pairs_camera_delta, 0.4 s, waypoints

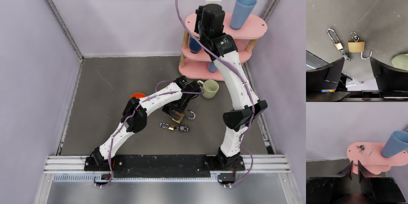R 210 -350 742, 9 -80 59, 100 5 -8, 16. L 143 55 961, -12 38 92, 50 -78 39, 87. Camera 949, -4 -49 -87

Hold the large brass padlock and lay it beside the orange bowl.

R: grip=-1 | L: position x=-2 y=+9 z=-3 rotation rx=-1.6 ry=-0.5 rz=+0.7 grip=+1
